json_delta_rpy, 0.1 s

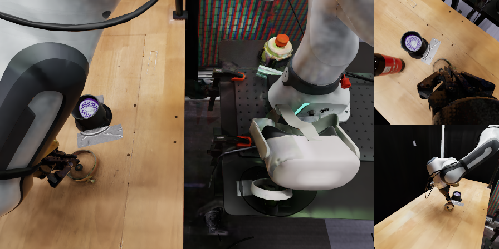R 562 241 79, -27 -31 -91, -69 72 -4, 9. Camera 274 405 621, 3 -46 -89, -100 -7 0

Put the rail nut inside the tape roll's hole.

{"arm": {"position": {"x": 0.2, "y": -0.3, "z": -0.2}, "rotation": {"roll": -0.2, "pitch": 0.1, "yaw": -0.1}, "grip": 0.00}}
